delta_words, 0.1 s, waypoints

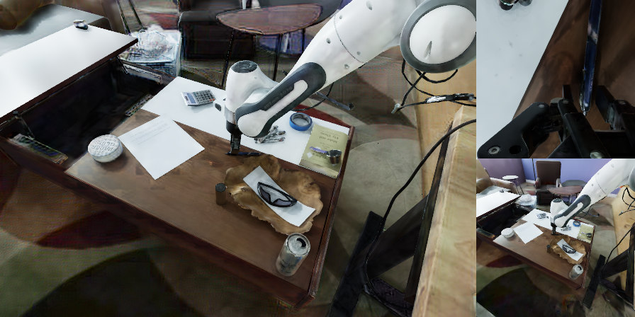R 6 675 618, -6 100 4, -1 4 -100, 31. Camera 696, 2 76 65, 100 -3 0

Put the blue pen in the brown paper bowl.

R right 3 down 3 near 3 ccw 1 open 1
